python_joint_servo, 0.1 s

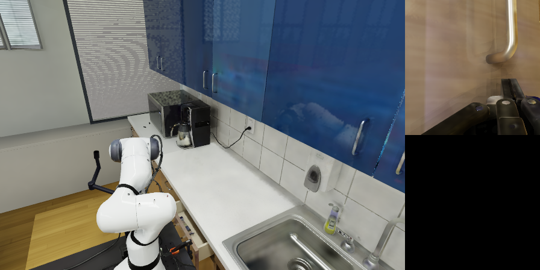R joints 76 63 6 -107 -67 113 61, 223 378 -127, 73 -44 -53, -59 -1 -80, 0. Camera -70 -620 941, 41 81 -42, 89 -45 0
arm.servo_j([1.334, 1.095, 0.102, -1.876, -1.167, 1.981, 1.073])
arm.gripper.move(0.000)

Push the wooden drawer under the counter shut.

arm.servo_j([1.339, 1.157, 0.024, -1.803, -1.227, 1.967, 1.103])
